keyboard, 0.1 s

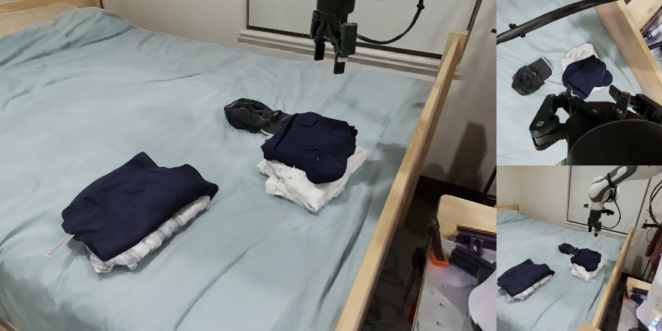R 175 264 781, 0 100 0, 29 0 -96, 88. Camera 534, 0 56 83, 100 0 0

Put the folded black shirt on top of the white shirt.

> f1
